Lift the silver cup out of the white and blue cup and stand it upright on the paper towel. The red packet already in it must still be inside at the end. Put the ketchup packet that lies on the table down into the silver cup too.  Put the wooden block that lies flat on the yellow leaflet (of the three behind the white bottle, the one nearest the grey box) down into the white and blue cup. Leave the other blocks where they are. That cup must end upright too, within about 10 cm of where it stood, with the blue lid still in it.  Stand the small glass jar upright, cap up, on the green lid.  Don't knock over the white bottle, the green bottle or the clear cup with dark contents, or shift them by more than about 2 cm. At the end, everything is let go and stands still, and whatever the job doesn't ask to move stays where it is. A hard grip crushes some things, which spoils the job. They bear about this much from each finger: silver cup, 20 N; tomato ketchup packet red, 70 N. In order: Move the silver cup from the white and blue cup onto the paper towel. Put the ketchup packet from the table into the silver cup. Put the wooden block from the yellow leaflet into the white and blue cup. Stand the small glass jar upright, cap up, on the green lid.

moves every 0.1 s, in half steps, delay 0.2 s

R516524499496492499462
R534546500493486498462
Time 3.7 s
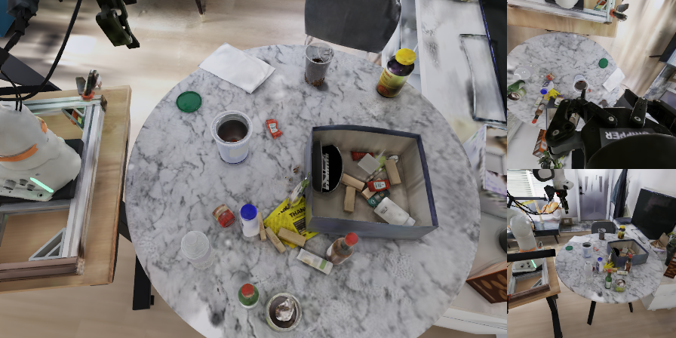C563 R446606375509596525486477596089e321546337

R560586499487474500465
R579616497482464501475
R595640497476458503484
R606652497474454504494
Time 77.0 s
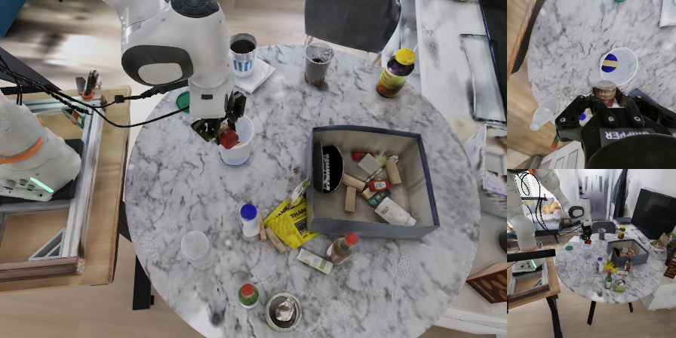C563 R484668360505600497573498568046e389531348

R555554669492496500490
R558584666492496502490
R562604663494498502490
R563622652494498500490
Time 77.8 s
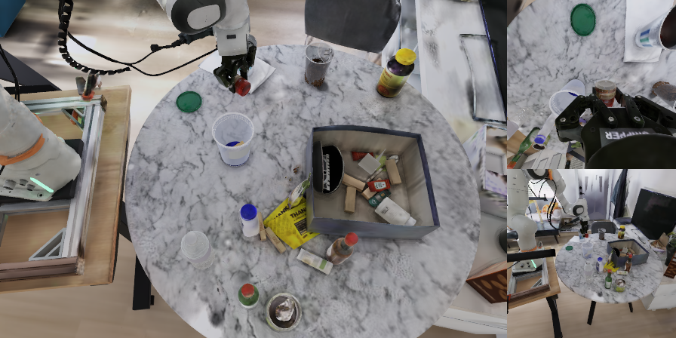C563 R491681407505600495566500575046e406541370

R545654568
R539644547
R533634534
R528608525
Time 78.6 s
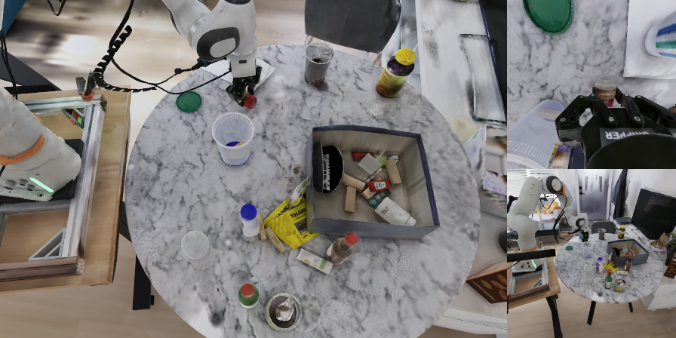C563 R495713419504600493565502576046e423562387

R515522516503504495512
R513522515501504498512
R512524513501504498505
R510524512
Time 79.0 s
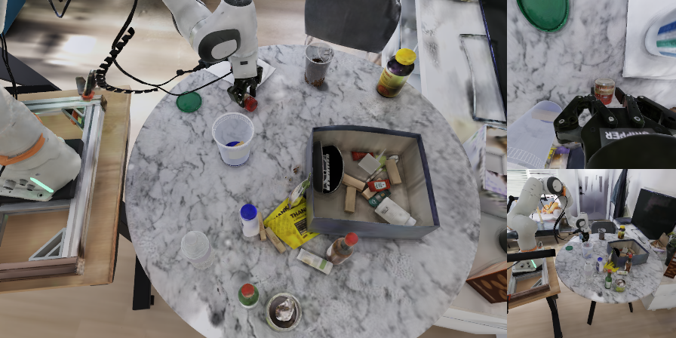C563 R496714420505600494564501576055e423564388

R509520508
R505514503
R504504501
hold
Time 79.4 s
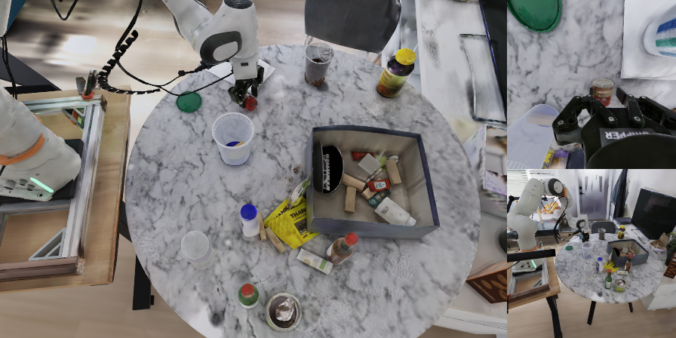C563 R497717421506600494566501575058e424566389

R500494500
R498494499
R498496499
R495496497
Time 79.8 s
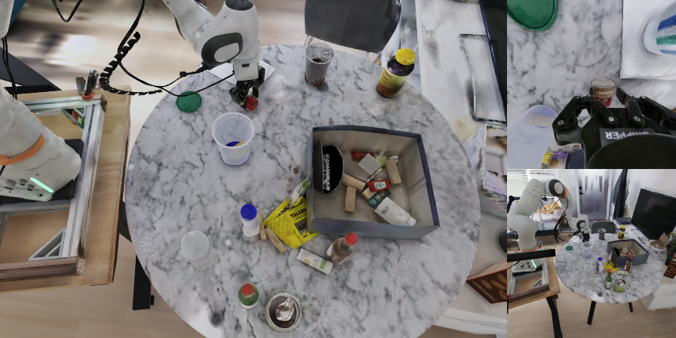C563 R498718421506600494566500575058e425567389

R495496497
R495496497
R497496497
R497496497
R497496497
R497496497
R497496497
R497496497
R495496497
R495496497
R497498497
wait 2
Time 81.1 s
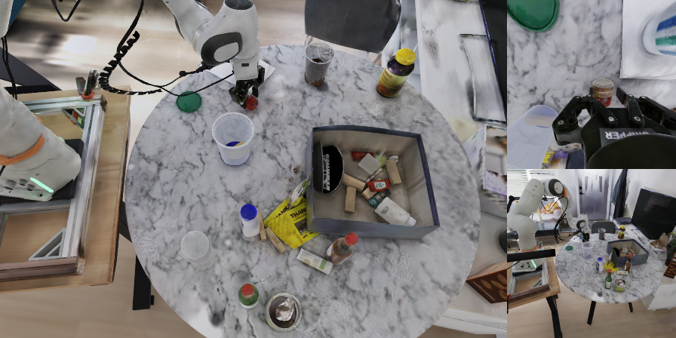C563 R498717421506600494566500575058e425566389

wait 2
R500500500509502510500
R500498500518502520500
R501496498530504531500
R508494498538504537500
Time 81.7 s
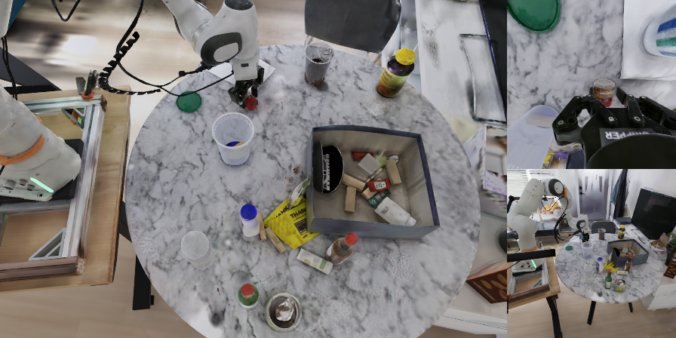C563 R497717421504600496566501575058e426566387

R511494503544506541500
R511498509546506543500
R509504516546506543500
R511514522548506542500
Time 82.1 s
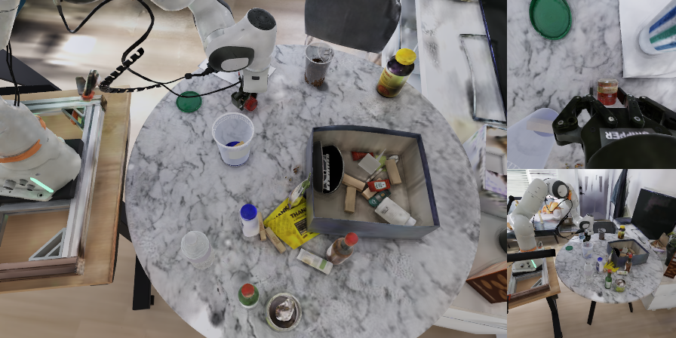C563 R495715418486598511568501574058e433566374

R510522526548506542500
R513524529549506544500
R515528529546506541500
R519530528543508537500
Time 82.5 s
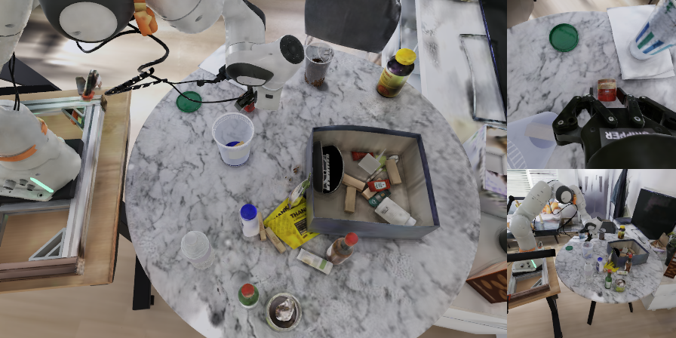C563 R494713417465588531569502572058e440571361

R519532530531508526500
R519530530521506515500
R517526530514504506500
R514520531509504503500
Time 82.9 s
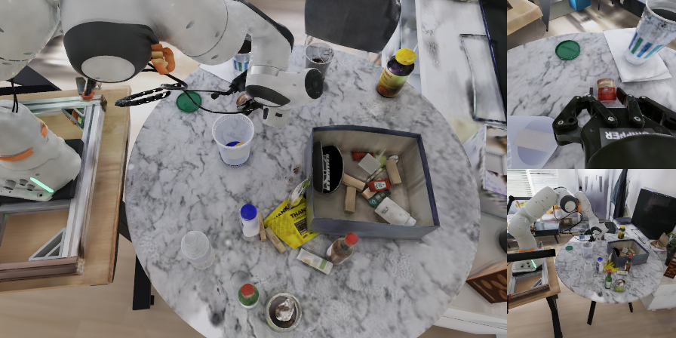C563 R494713417452575545570503572058e446580354

R513516529509504502500
R511516524507504502500
R510518518505504503500
R507516510
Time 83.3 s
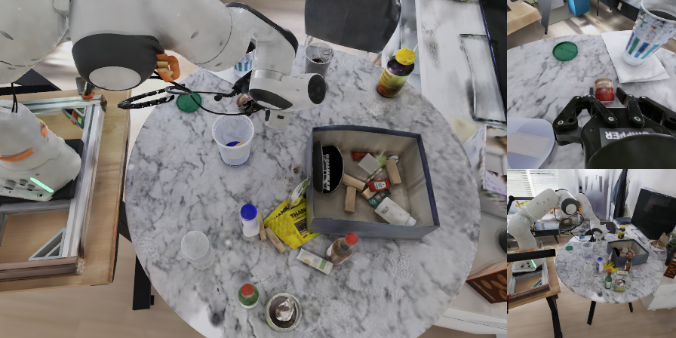C563 R495714418451573547570502571058e447583353

R505512503
R504506499
R503500495
R501496496
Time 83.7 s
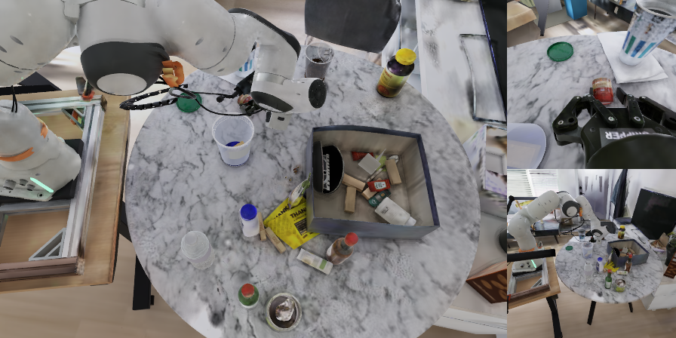C563 R496717421451571550571501570058e448587354

R499496496
R497496497
R497496497
R497496497
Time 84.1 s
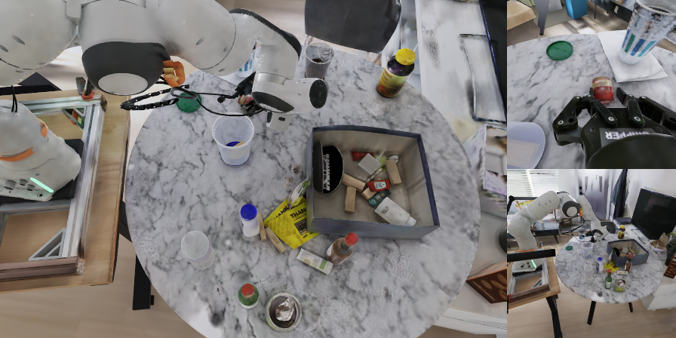C563 R497717421451571550571501570058e448587355

R497496497
R497496497
R497496497
R497496497
R496496499
R496498499
R496498499
R496500499
hold
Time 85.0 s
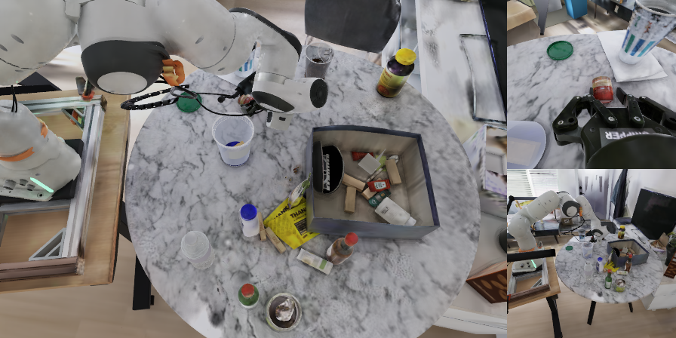C563 R497716421451572549571501570058e448587355

hold
hold
hold
hold
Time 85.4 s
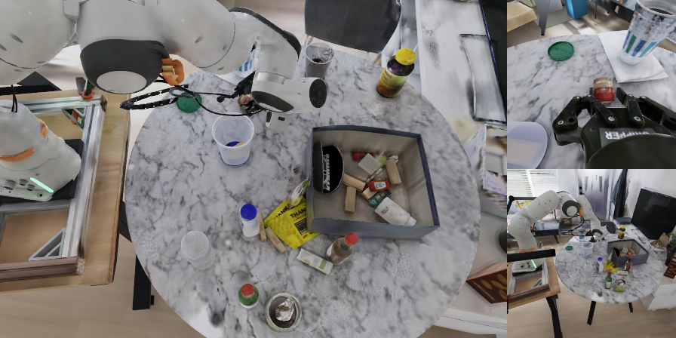C563 R496716421450571549571501570058e448586355

R502500499499500498460
R502500499499500498460
R502500499499500498460
R502502499499500498460
R502502499501500498460
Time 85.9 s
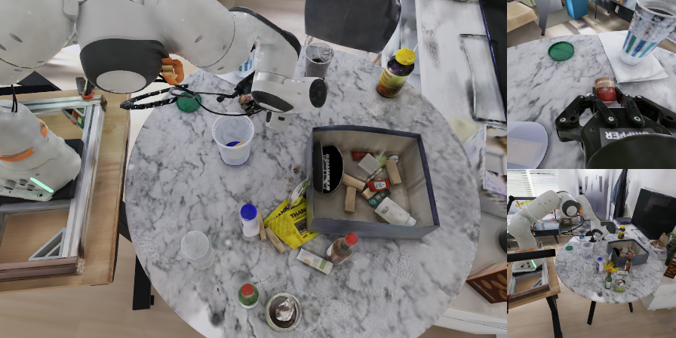C563 R496716421450572549571501570046e448586355

R502502501502500499460
hold
hold
hold
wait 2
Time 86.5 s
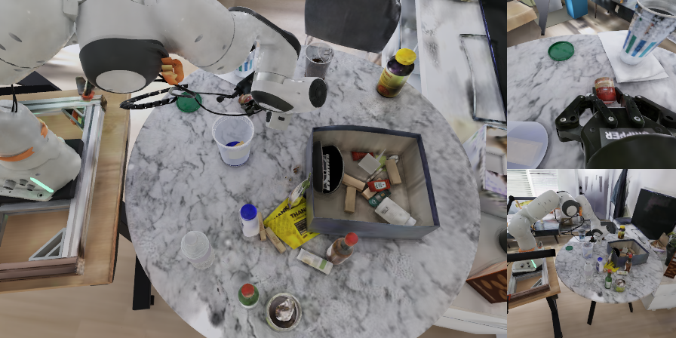C563 R496716420451572549571501570046e448586355

hold
R498474501499500498490
R498446501
R482424501492500486490
R463410501484498475490
R438418502474496462490
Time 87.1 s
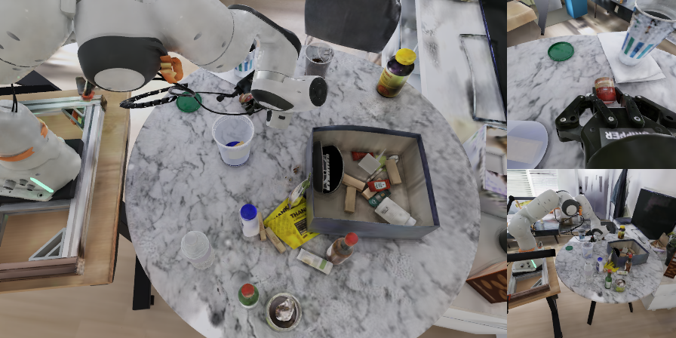C563 R497715421451572549571500570046e448585355

R417428502466494456490
R403446498462492451490
R397460491458494450490
R402474481458494452490
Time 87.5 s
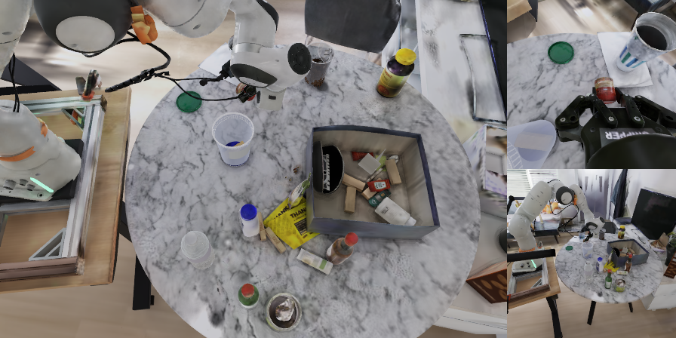C563 R493705423466585541569493572046e438567359

R411482476459494454490
R425486479462494457490
R436488482468496462490
R446488487471496465490
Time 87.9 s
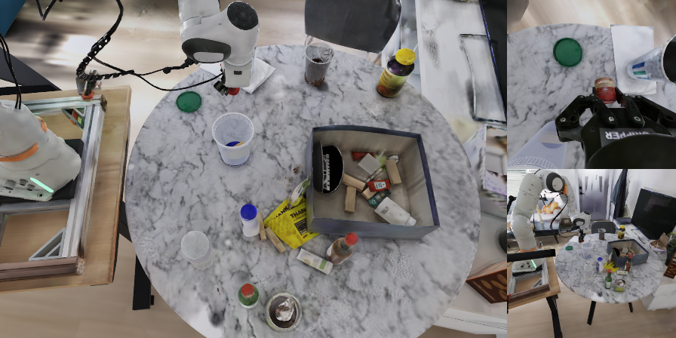C563 R482703424485595526566490575046e426554367

R452490492474496468490
R457492496477496473490
R459492502480496475490
R463494503482498476490
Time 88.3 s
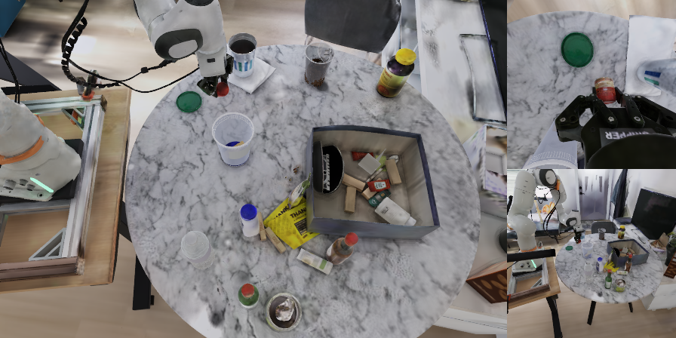C563 R474703422504599510562490578046e415549377

R465494502483498478490
R466498504483496478490
R466502504483496478490
R468508505483496478490
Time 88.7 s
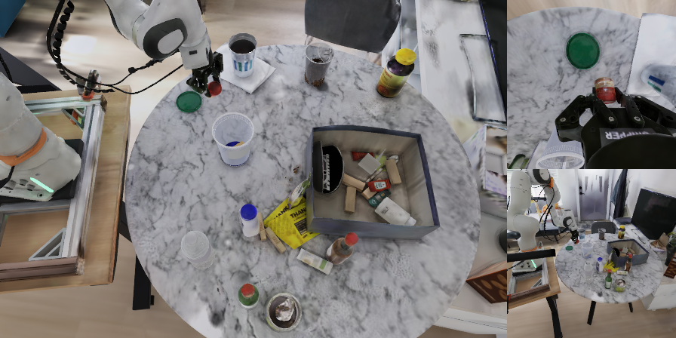C563 R468703421517599499559491580046e403547388

R468514505480496477490
R468516505479494473490
R468518505477494471490
R466520504474492468490
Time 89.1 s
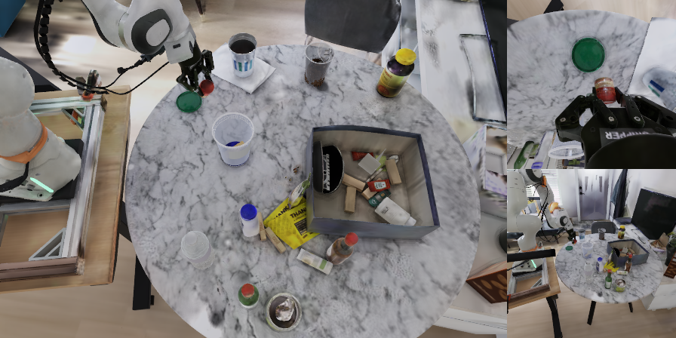C563 R463702422527596491558492581046e390549397

R466520504471492465490
R463522501466494462490
R462522499462494457490
R462528499461496455490
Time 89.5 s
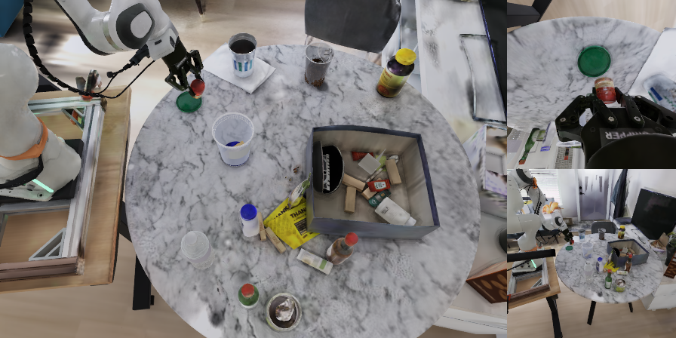C563 R456704423540590481554494584046e371556407

R466532504461496453490
R487536504470496463490
R506540505482498474490
R517534501489500484490
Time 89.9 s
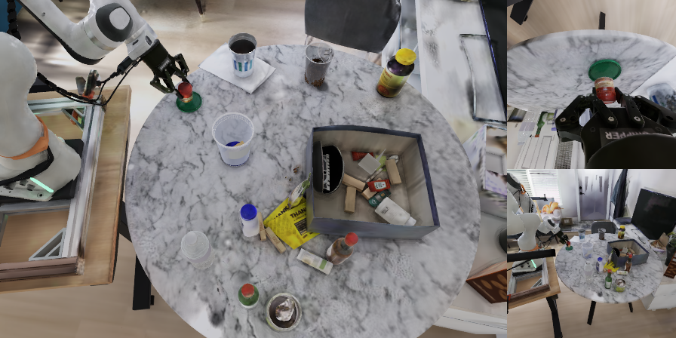C563 R447707422553579469552499586046e349567413

R520526496494502493490
R512518498495504497490
R504516501
R501516502
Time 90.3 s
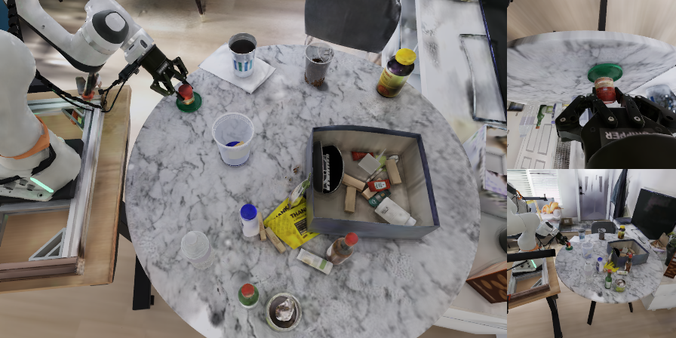C563 R447710422562570466549499587046e338578415

R499516502
R498514501
R498510501
R499506498
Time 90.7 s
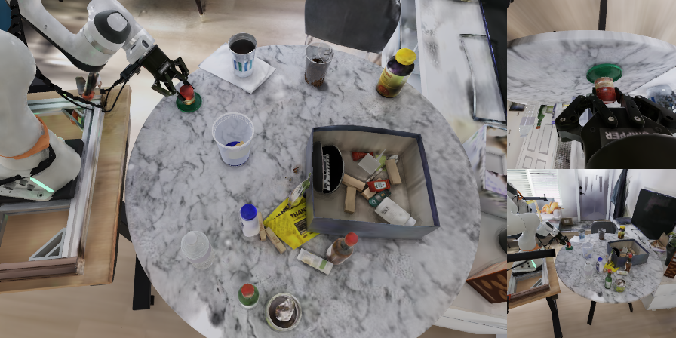C563 R448711423562570465550499587046e339579416

hold
hold
hold
hold
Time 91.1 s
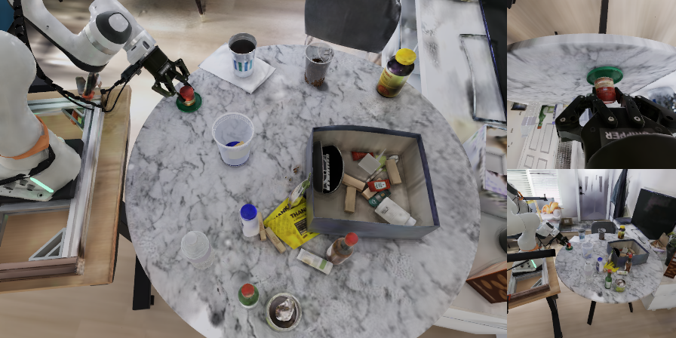C563 R448712423562570464551500586046e340579416

hold
R500502500
R500508500
R500510500
R500510500
R502508501
R502506501
R503504503500498500523
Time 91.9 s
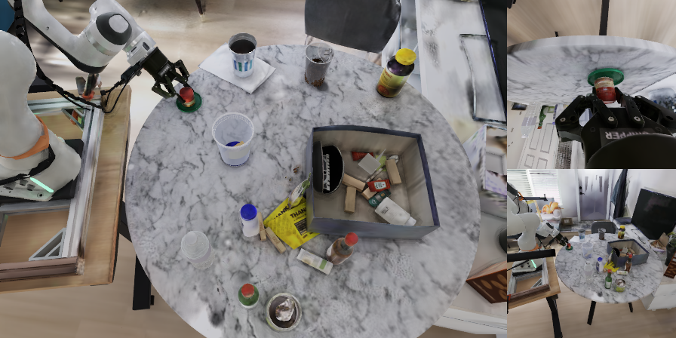C563 R447713422562570463551500586046e340580417

R503502503500498500523
R502502501500498500523
R501502502500500500515
R501502502500500500506
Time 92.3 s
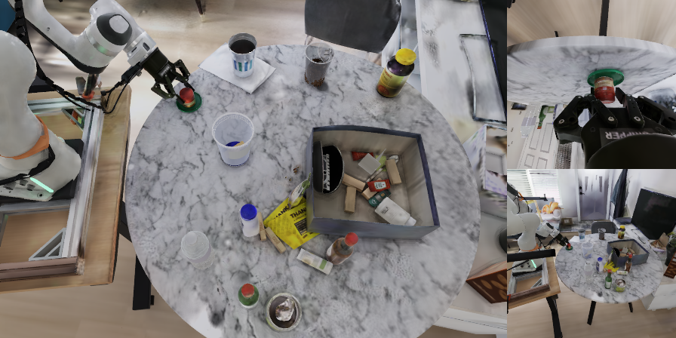C563 R448713422562570463551500586058e340581417

hold
hold
hold
hold
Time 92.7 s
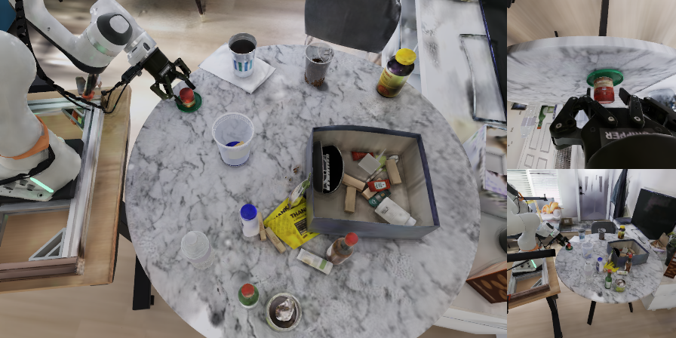C563 R448714423562570463551500586069e339580417

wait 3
R489478505
R479454513
R466422519500500500512
R454394522501500502512
R446374516501500504509
R445366506500500506500
R452384494501502510500
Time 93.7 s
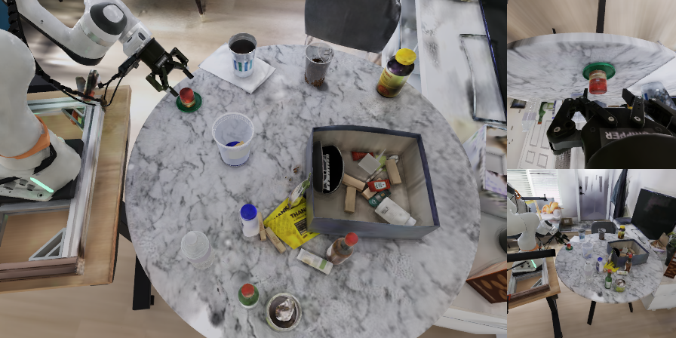C563 R446705427564567464550498587081e336576413

R458404485500500513500
R466444479498500513500
R474472476497500511500
R479490479497500511500
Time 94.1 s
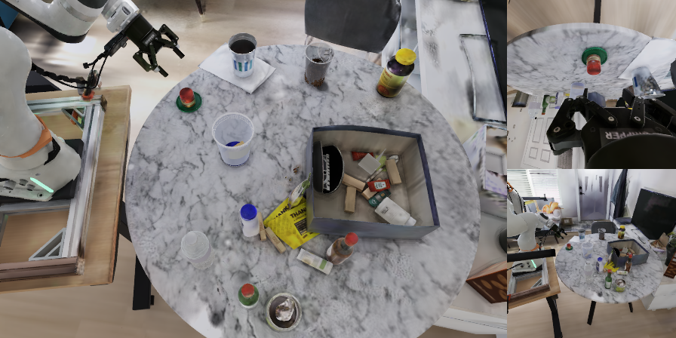C563 R442688430565567465551496586081e331565402

R484494482497498509500
R487494485497498509500
R485494486497498509500
R486496489498500507500
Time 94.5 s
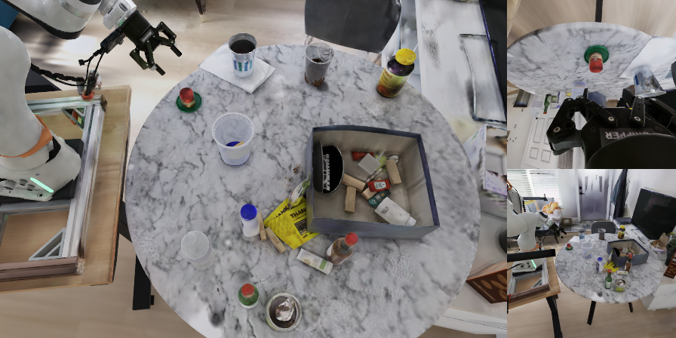C563 R441686429564568464551497586081e331562400

R488496493500500506500
R491498497
R496500499
hold
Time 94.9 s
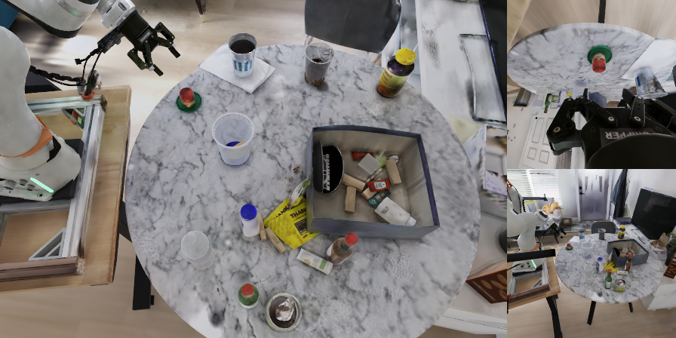C563 R439685428562569464551500586081e332560399

hold
R504500501
R504500501
R504500501
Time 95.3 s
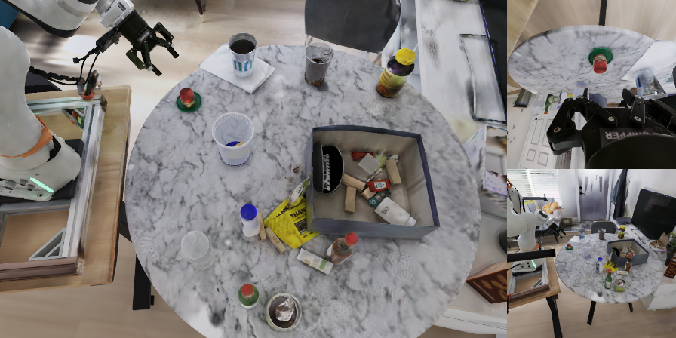C563 R439685427561570464551500586081e332558398

R504500501
R504500501
R504500501
R504500501
R504500501
R504500501
R504500501
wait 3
R499500504
R499500504
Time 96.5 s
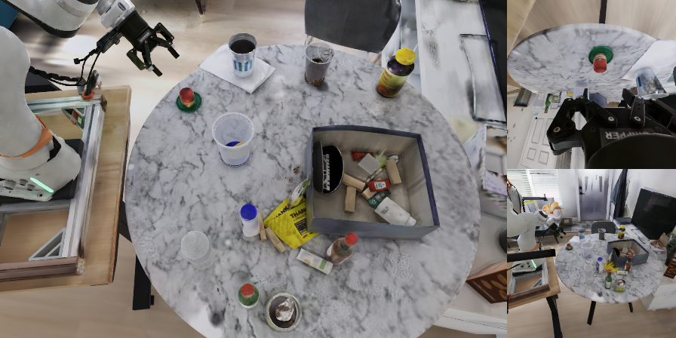C563 R439685427562570463551500586081e332559398

R499500504
hold
hold
hold
hold
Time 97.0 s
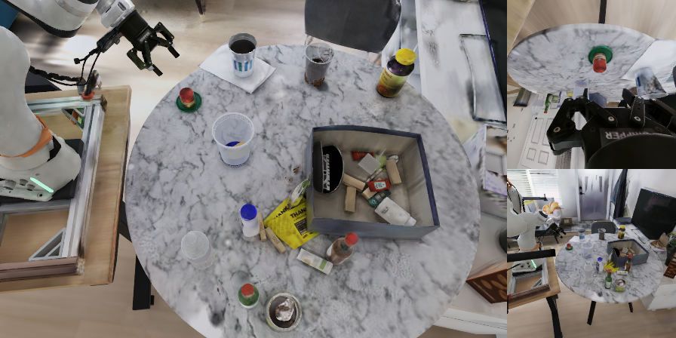C563 R439685427562570464550500586081e332559398

hold
hold
hold
hold
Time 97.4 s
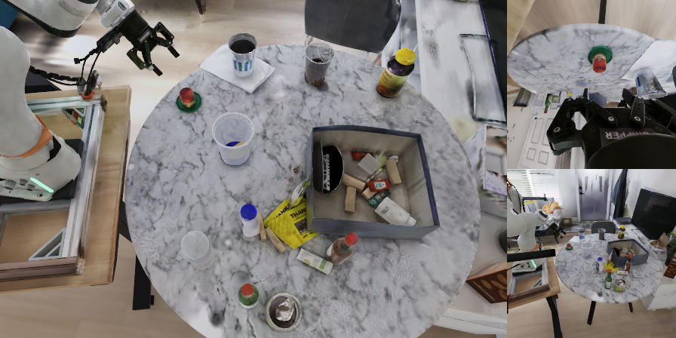C563 R439685428562570464550500586081e332559398

hold
hold
hold
hold
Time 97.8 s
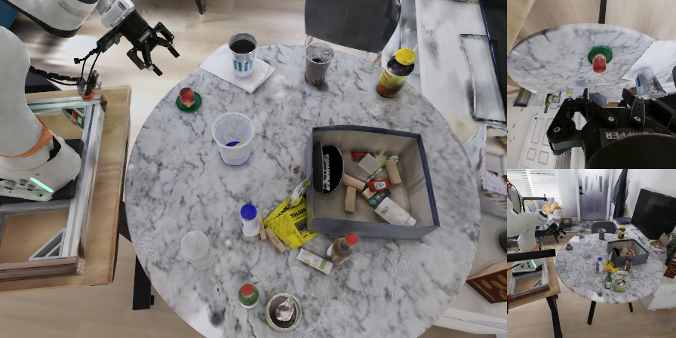C563 R439685428562570464550500586081e332559398

hold
hold
hold
hold
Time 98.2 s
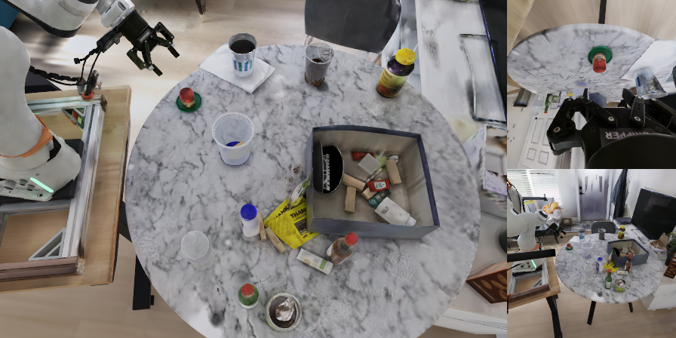C563 R439685428562570464550500586081e332559398

done
